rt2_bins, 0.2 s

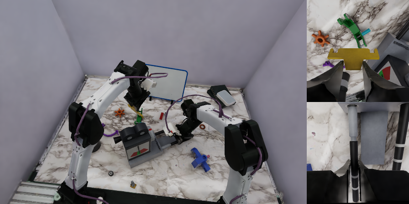R 298 -112 50, -28 48 -83, 87 49 -1, 15. L 411 122 162, 22 -17 -96, -60 -80 0, 37. Camera -77 5 810, 63 4 -78, 9 -100 3

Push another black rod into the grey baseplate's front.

0 126 131 128 128 128 128 255 128 128 128 128 128 128 195
